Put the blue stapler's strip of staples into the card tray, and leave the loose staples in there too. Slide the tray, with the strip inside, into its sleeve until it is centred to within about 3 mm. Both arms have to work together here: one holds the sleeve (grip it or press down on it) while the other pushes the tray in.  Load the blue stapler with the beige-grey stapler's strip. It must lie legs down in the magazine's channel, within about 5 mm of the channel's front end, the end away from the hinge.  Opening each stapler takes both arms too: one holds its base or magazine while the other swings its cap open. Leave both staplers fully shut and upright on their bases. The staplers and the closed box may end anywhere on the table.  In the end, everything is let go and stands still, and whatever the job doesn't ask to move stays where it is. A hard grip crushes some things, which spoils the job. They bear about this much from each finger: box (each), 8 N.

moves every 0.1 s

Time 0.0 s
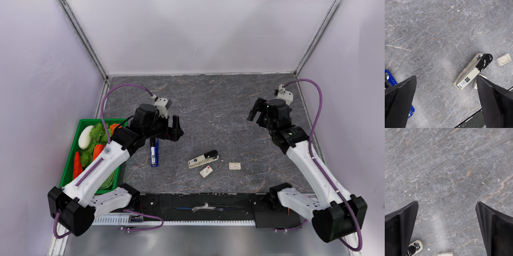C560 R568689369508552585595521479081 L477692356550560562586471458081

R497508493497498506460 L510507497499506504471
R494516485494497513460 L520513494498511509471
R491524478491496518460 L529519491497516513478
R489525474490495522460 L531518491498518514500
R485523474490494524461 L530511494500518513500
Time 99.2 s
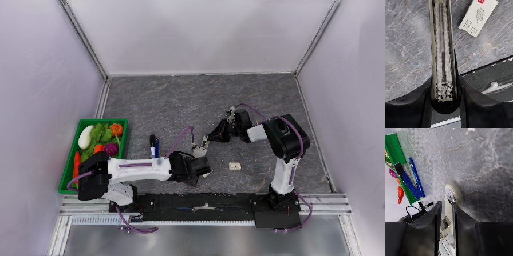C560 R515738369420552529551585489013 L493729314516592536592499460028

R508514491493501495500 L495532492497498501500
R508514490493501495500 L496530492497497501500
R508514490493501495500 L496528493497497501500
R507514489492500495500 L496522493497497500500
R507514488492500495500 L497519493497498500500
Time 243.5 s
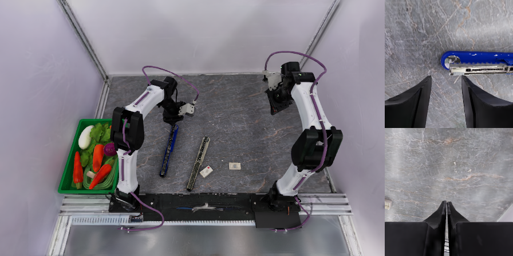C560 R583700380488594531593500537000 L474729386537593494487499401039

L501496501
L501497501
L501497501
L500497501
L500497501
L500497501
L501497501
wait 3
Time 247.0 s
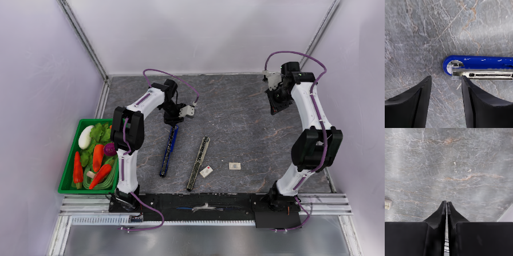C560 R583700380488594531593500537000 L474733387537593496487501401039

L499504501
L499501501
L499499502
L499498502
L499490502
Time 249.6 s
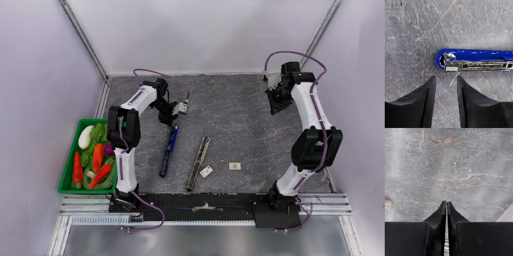C560 R583700380488594531593500537000 L471731385549587488488493401026

L510481491502502473500
L509482491501502473500
L509485492501502479500
L510486494502502485500
L511487495503502490500
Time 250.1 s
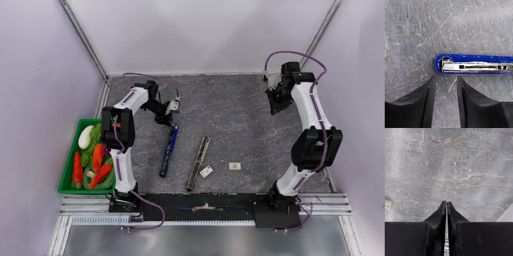C560 R583700380488594531593500537000 L470729384567573488487496401026

L511491494503502493500
L509495495503501495500
L508495495503501495500
L508495496503501496500
L508496496503501496500
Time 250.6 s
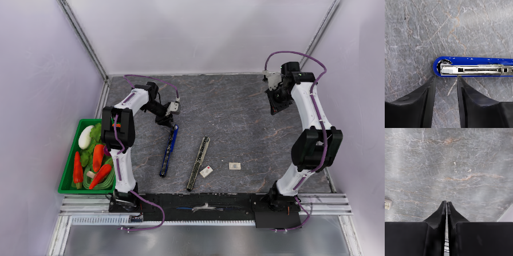C560 R583700380488594531593500537000 L471730384568572488487496401026

L508495497503501496500
L508494496502501496500
L508492496502501496500
L508492496502501496500
L507492495502501496500
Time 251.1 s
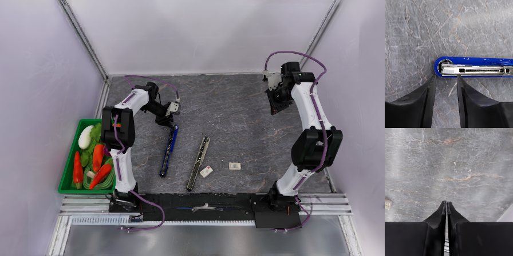C560 R583700380488594531593500537000 L471731384569572488487497401026

L508492495502501496500
L507492496501501496500
L505492498502501497500
L503495500
L502499500
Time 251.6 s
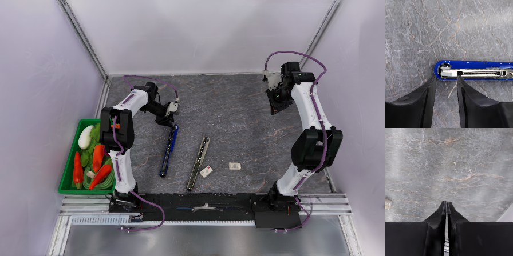C560 R583700380488594531593500537000 L472728383571570489486499401026

hold
L500502499
L500502498
L499502499
L499502499
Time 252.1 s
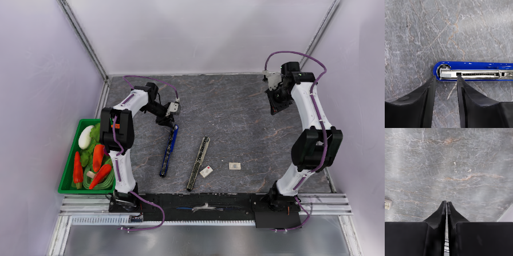C560 R583700380488594531593500537000 L473729383571569489486499401026

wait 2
L500503500
L501506501
L502508501
L502510501
L502509501
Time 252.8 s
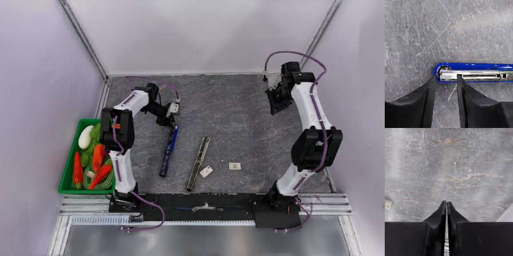C560 R583700380488594531593500537000 L473729382571569489485500401026

L501508500
L500506501499500500495
L499506500498500500495
L499506500
L499506500
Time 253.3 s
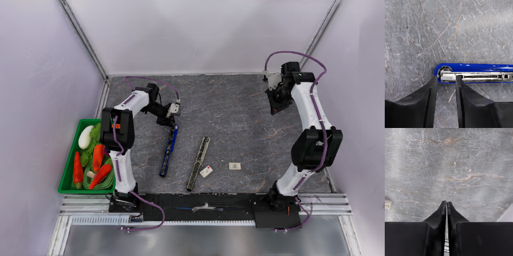C560 R583700380488594531593500537000 L473730383571569489485500401022

L500505500
L500505500
L500505499
L500502498
L500500497
L500500496
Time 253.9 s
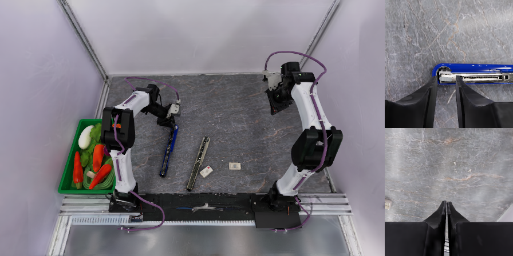C560 R583700380488594531593500537000 L473731382571569488485499401022

L499500494
L499498494
L499497494
L499496494
L499495495
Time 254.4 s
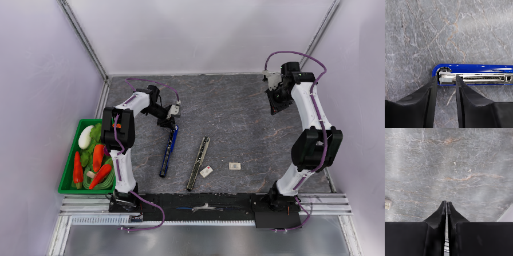C560 R583700380488594531593500537000 L473733382571569488485499401022

L499495495
L499494495
L499494496
L499494497
L499495498
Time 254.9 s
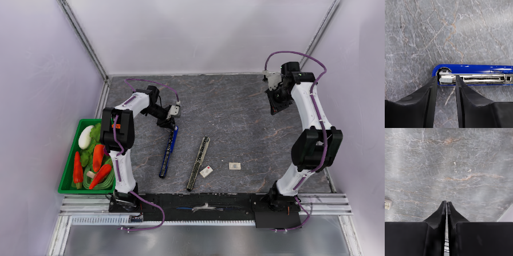C560 R583700380488594531593500537000 L473732381572569489485499401022

L499497498
L499498499
hold
hold
hold
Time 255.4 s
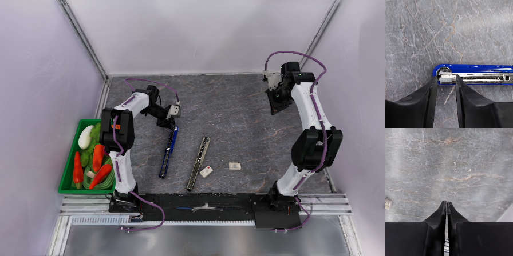C560 R583700380488594531593500537000 L473731381572569489485499401022

hold
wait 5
L500499501
L499498501
L499497501
L499497502
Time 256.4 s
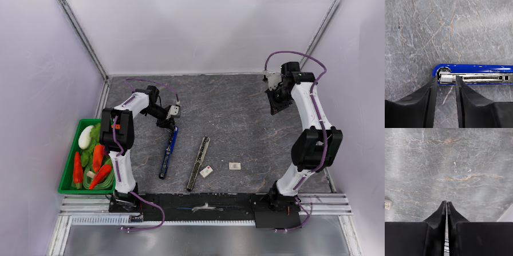C560 R583700380488594531593500537000 L473731380571569488485498401022

L500497502
L500497501
L500497500
L499497498
L499498497
L498500496
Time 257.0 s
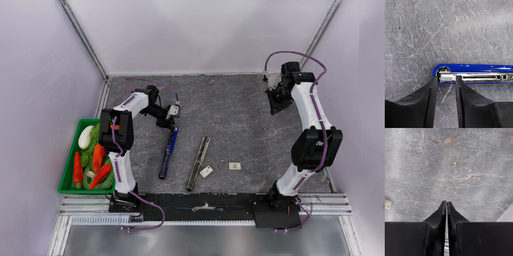C560 R583700380488594531593500537000 L473730380572569488485499401022

L498502495
L499504496
L499503498
L500503500
L500503501
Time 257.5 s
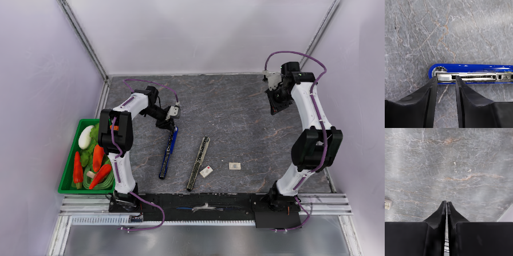C560 R583700380488594531593500537000 L473730378571569488485498401022

L500503501
L500503501
L500502501
L500502502
L500501502
L500501502
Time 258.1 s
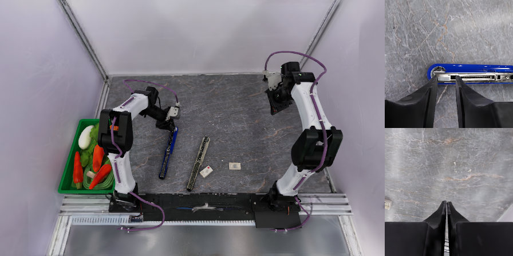C560 R583700380488594531593500537000 L473730378571569488485498401022

hold
L499501501
L498500502
L498500502
L498500502
L498500502
L499500503
L499501503
L498503503
L499504503
L499505503
L499505502
L498505502
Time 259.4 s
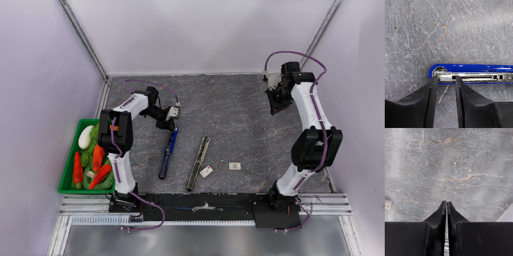C560 R583700380488594531593500537000 L473730378572569488485499401022

L498505501
L498505500
L498505500499500501488
L498505500499500501488
L498504500499500501491
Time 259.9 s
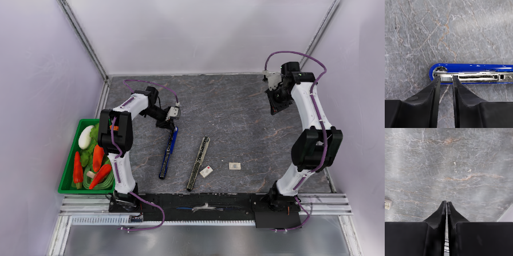C560 R583700380488594531593500537000 L473731378571569488484500401014

L499504500
L499504500
L499504500
L499503500499499500506
L499502500
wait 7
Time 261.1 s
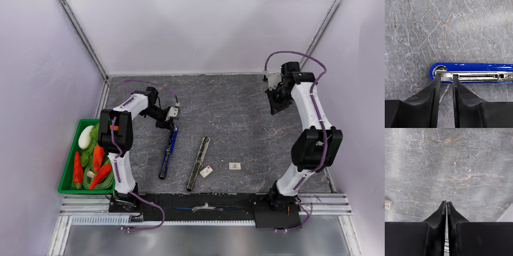C560 R583700380488594531593500537000 L472731379571569489485500401014

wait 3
L500498499
L500497499
L501495500
L501493501
L501491501
L501489501
L501487501
L501485501
L501483502
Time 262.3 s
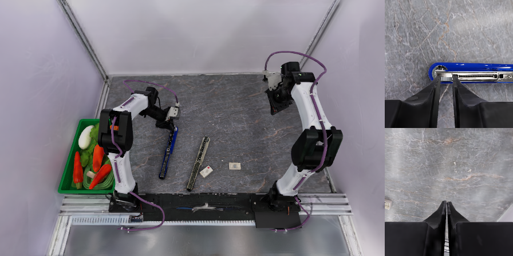C560 R583700380488594531593500537000 L472731378571569488485499401014

L501481502
L501479502
L501478502
L501479503
L501481503503500500500
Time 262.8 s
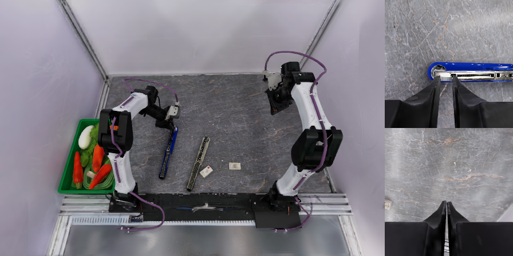C560 R583700380488594531593500537000 L472729378571569487485497401014

L501482504503500499500
L501483504504500499500
L502483504504500499500
L502483504504501499500
L502483503504501499500
L502484503504501499500
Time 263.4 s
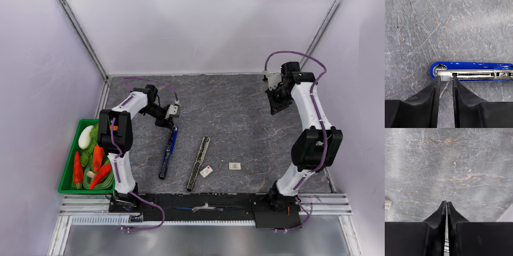C560 R583700380488594531593500537000 L472727379571569488485498401014

L502489501
L501495500
hold
L501503500
L501503500
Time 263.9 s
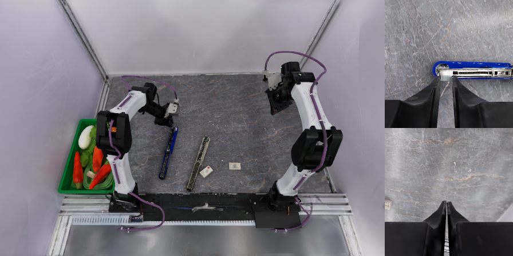C560 R583700380488594531593500537000 L472724379571569490485500401014

L501503500
L501503500
L501503500
L501503500
L501503500
L501503500
L501503500
L501497507500500506500
L500490515502501511500
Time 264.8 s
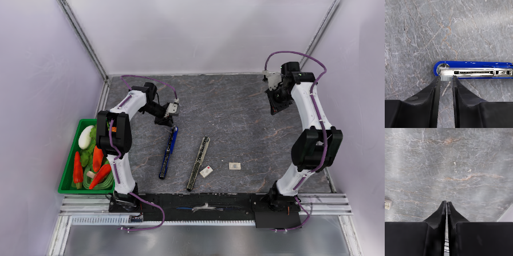C560 R583700380488594531593500537000 L472724379571569490485501401014

L499491517503501516500
L498496511502501518500
L494504503500500521500
L492509503499499524500
L490509507501499526500
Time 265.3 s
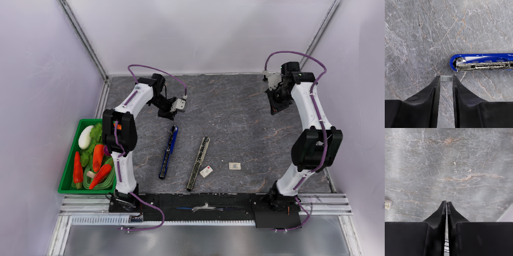C560 R583700380488594531593500537000 L474721386556583493479506402014

L490508509503499528500
L489507509504499529500
L488506510504499530500
L487506511505498531500
L486506512505498531500
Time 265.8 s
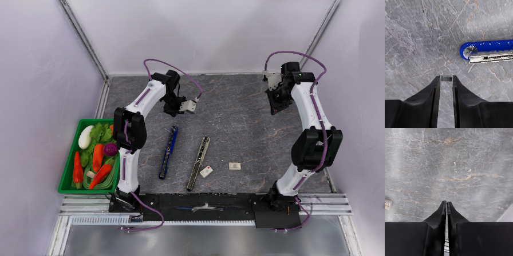C560 R583700380488594531593500537000 L476722391529596498473506404014

L484506510505498531500
L484504511506498531500
L483502511506498531500
L483501511507499531500
L484501510506499529500
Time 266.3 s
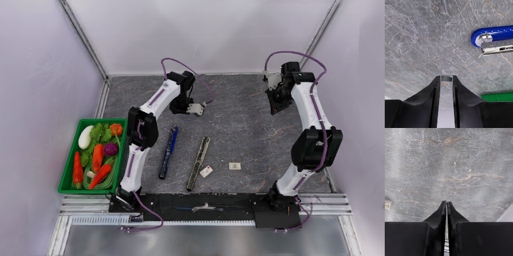C560 R583700380488594531593500537000 L475724396499600505469504405014

L483501509506499528500
L484502509506498525500
L484502508507498524500
L485506508507498521500
L487510508507498518500
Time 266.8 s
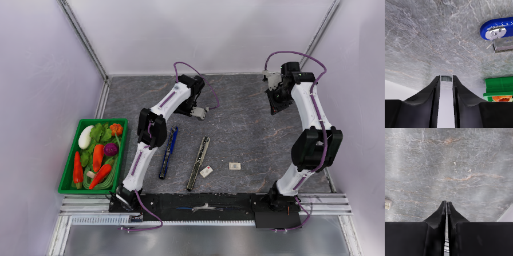C560 R583700380488594531593500537000 L474727399478597510467502406014

L490513508507498513500
L492514507507498509500
L493514507507498506500
L494510505506498504500
L496505506506498503500
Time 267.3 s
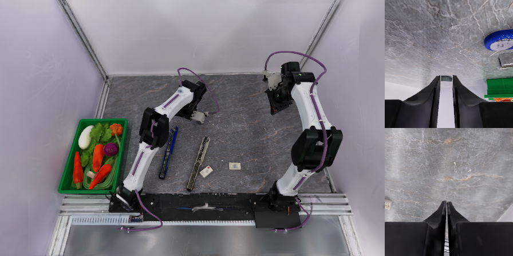C560 R583700380488594531593500537000 L473733399470595512466501406014

L497502507507498502500
L496503506507498502500
L495505504506498502500
L496503505506498502500
L497497506507498502500
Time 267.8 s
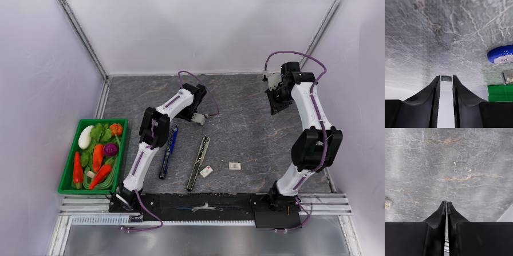C560 R583700380488594531593500537000 L473738400471595513466503406014

L496493506507498502500
L495493504506498502500
L494492503505498503500
L495491503505498503500
L495490503505498503500
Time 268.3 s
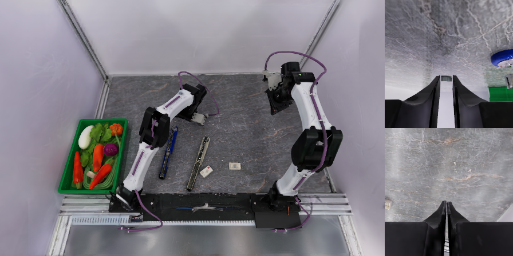C560 R583700380488594531593500537000 L473739401470594515467504406014

L495490503505498502500
L497491502504499501500
L499491501
L500492502
L501496501
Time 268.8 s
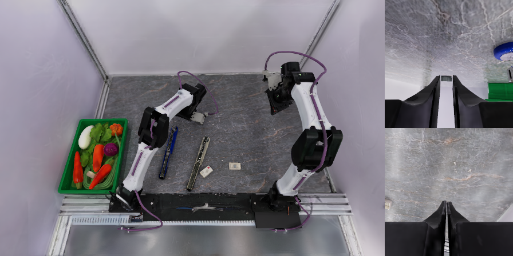C560 R583700380488594531593500537000 L472736402469593518468508406014

hold
L500503499
L500504498
L500503499
L500503499
L501502499
